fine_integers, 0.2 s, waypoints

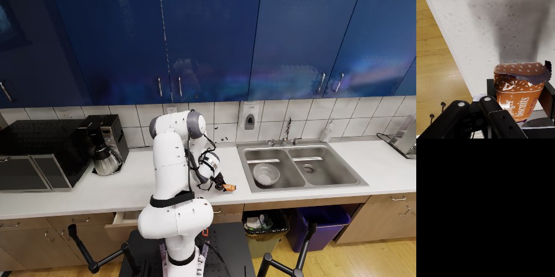R 437 -253 244, -7 -54 -84, 99 -16 2, 44. Camera -404 -76 1219, 82 -7 -57, -8 -100 0
43744,-25295,24398,20591,17332,-5916,4387

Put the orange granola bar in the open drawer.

44870,-17446,28186,19238,20229,-4262,382
